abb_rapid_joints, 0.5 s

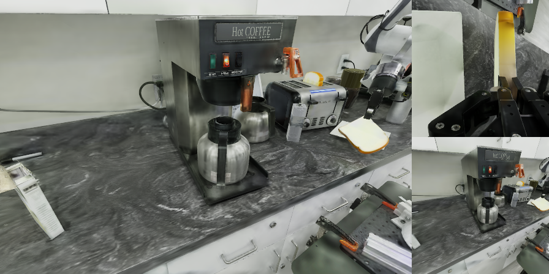R joints -22 18 -30 -116 25 86 -77, 320 -243 117, -18 70 -69, -16 67 72, 10. Camera 43 632 424, 75 -45 -48, -52 -86 -2
MoveAbsJ [-21.8,17.8,-29.5,-116.4,25.0,86.2,-76.8], vmax, fine, tool0;
g_MoveTo 9.7;

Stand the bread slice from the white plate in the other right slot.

MoveAbsJ [-15.1,-1.4,-30.4,-124.4,13.7,98.9,-57.2], vmax, fine, tool0;
g_MoveTo 0.0;
